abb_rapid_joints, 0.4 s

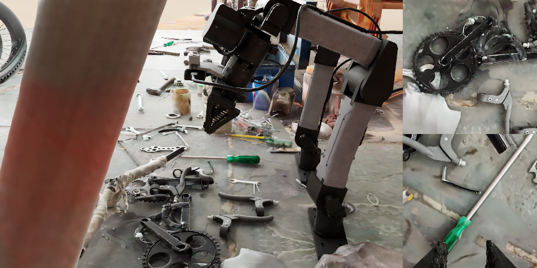R joints -9 82 87 -80 -8 -43, 285 -191 235, 27 11 -96, 55 -83 7, 29. L joints 12 77 99 -84 5 10, 275 218 315, 47 1 -88, 1 -100 -1, 94. Camera 206 1013 612, 10 -92 -38, -99 -11 0
T_ROB_R: MoveAbsJ [-9.5,82.0,86.9,-80.0,-8.2,-43.1], vmax, fine, tool0;
T_ROB_R: g_MoveTo 29.0;
T_ROB_L: MoveAbsJ [12.5,77.0,98.6,-84.0,5.2,10.3], vmax, fine, tool0;
T_ROB_L: g_MoveTo 94.0;

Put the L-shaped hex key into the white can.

T_ROB_R: MoveAbsJ [-4.7,86.5,82.8,-75.5,-4.9,-61.1], vmax, fine, tool0;
T_ROB_R: g_MoveTo 28.2;
